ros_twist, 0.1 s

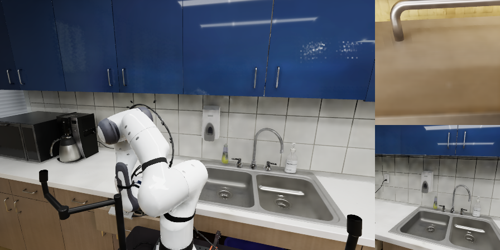R 324 383 47, 20 0 -98, -2 100 0, 39. Camera -513 -185 878, 93 27 -25, 27 -96 0

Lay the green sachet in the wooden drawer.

twist: {linear: {x: 0.000, y: 0.000, z: 0.000}, angular: {x: 0.00, y: 0.00, z: 0.00}}
gripper: {position: 0.000}
